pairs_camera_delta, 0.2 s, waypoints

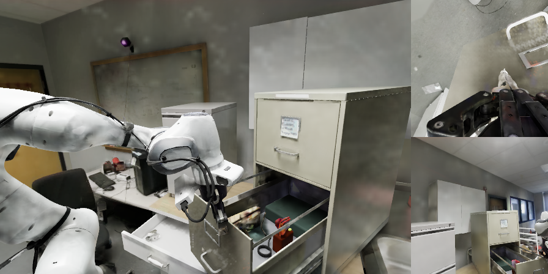R 50 268 577, 22 94 25, -16 -22 96, 0. Camera 806, -4 -97 -24

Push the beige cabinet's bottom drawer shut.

position x=+61 y=-15 z=+42 rotation rx=+2.4 ry=-0.7 rz=-7.8 grip=+1
